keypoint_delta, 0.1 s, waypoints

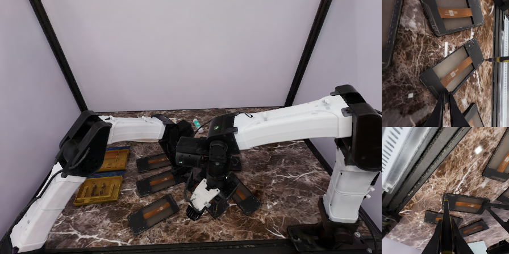R 66 513 299, 3 100 -1, -73 3 68, 15. L -10 600 415, 44 82 -38, 9 -46 -88, 4. Camera 622, -1 63 78, 100 1 0

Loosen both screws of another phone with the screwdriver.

R500506498494501523506500480 L502515499495505504496501496
